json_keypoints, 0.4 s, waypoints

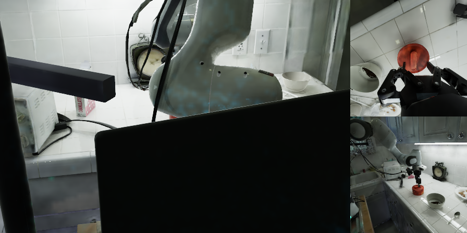R 619 -72 87, 1 0 -100, 38 93 0, 70. Camera -701 209 648, 89 -17 -43, -19 -98 0
{"arm": {"points": [617.6, -71.8, 207.3, 602.2, -114.0, 87.3, 636.0, -30.7, 87.4]}}

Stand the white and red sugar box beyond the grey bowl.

{"arm": {"points": [612.6, 15.4, 288.9, 611.4, -37.4, 170.6, 648.4, 52.9, 170.1]}}
